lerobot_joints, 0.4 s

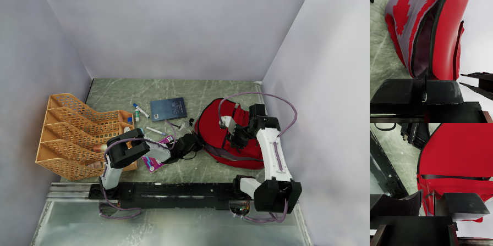R joints -4 65 59 -73 -29 -73, 197 -266 163, 21 47 -86, 94 -33 4, 26. L joints -65 116 53 41 -19 -76, 247 -158 70, 67 -65 -36, 0 -48 87, 0. Camera -185 -18 960, 52 -2 -85, 0 -100 3
{"right_j1.pos": -4.5, "right_j2.pos": 64.9, "right_j3.pos": 59.3, "right_j4.pos": -72.9, "right_j5.pos": -29.3, "right_j6.pos": -72.6, "right_grip.pos": 30, "left_j1.pos": -65.5, "left_j2.pos": 116.0, "left_j3.pos": 52.7, "left_j4.pos": 40.9, "left_j5.pos": -18.8, "left_j6.pos": -76.3, "left_grip.pos": 0}

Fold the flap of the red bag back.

{"right_j1.pos": -16.2, "right_j2.pos": 58.9, "right_j3.pos": 71.5, "right_j4.pos": -85.4, "right_j5.pos": -27.7, "right_j6.pos": -75.0, "right_grip.pos": 31, "left_j1.pos": -62.5, "left_j2.pos": 104.0, "left_j3.pos": 55.4, "left_j4.pos": 26.2, "left_j5.pos": -15.8, "left_j6.pos": -75.3, "left_grip.pos": 0}
